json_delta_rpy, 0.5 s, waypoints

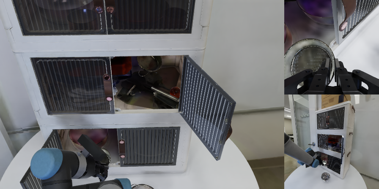R 753 22 101, 41 -45 -79, -81 -57 -10, 6. Camera 167 -9 947, 73 -13 -67, -18 -98 -1

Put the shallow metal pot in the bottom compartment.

{"arm": {"position": {"x": 46.7, "y": -17.9, "z": -11.8}, "rotation": {"roll": 1.7, "pitch": 0.0, "yaw": 0.9}, "grip": 0.00}}
